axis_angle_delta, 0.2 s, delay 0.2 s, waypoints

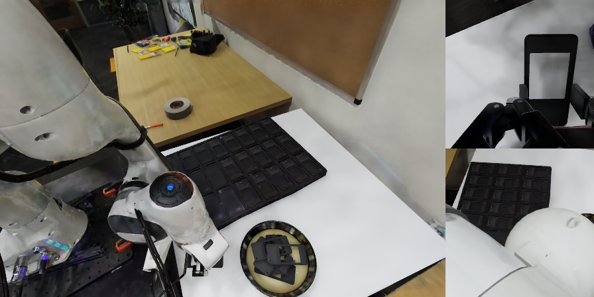R 320 -267 60, 2 -2 -100, 55 84 0, 51. Camera 304 -496 696, 31 63 -71, 85 -52 -10

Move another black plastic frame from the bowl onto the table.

position: -0.1 -0.1 -2.9; rotation: -0.07 -0.09 0.99 4.0; gripper: 3.6
